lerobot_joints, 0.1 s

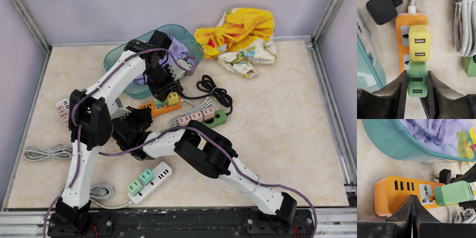R joints 63 144 98 19 65 -22, 391 113 47, 97 -7 -21, 10 -69 72, 0. L joints -29 134 127 -68 14 39, 419 51 94, 9 -33 -94, -94 -34 3, 26. Camera -171 -41 951, 50 4 -87, 0 -100 -5
{"right_j1.pos": 63.4, "right_j2.pos": 144.0, "right_j3.pos": 97.7, "right_j4.pos": 18.8, "right_j5.pos": 64.9, "right_j6.pos": -22.2, "right_grip.pos": 0, "left_j1.pos": -28.6, "left_j2.pos": 134.3, "left_j3.pos": 127.2, "left_j4.pos": -68.4, "left_j5.pos": 13.8, "left_j6.pos": 38.8, "left_grip.pos": 30}

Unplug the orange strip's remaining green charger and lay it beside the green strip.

{"right_j1.pos": 63.3, "right_j2.pos": 144.6, "right_j3.pos": 97.3, "right_j4.pos": 16.2, "right_j5.pos": 64.0, "right_j6.pos": -22.2, "right_grip.pos": 0, "left_j1.pos": -28.2, "left_j2.pos": 131.3, "left_j3.pos": 129.2, "left_j4.pos": -71.2, "left_j5.pos": 14.8, "left_j6.pos": 38.3, "left_grip.pos": 0}
